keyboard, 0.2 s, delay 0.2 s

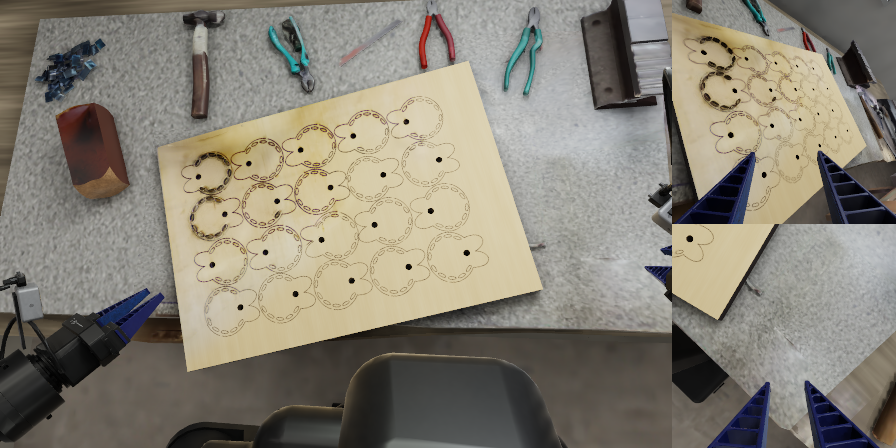R 339 717 121, -25 93 27, 71 -2 71, 31. L -353 691 80, 58 41 70, 72 -67 -20, 54. Camera 863, -12 96 25, 99 12 0

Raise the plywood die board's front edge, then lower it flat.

R> a1 r1 w1 x1 L> a14 f21 s38 k3 l11 x1
